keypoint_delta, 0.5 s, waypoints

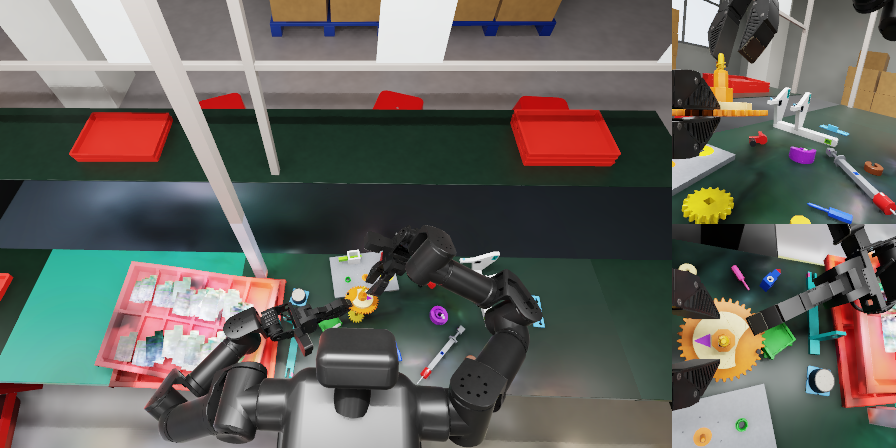R 87 1099 459, -44 87 -21, 1 24 97, 40. L 13 1161 421, 90 20 39, -10 96 -25, 7. Camera 1319, -2 85 53, 100 2 0

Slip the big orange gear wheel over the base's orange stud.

R492459473497514529519505538 L489498523516473471514485464
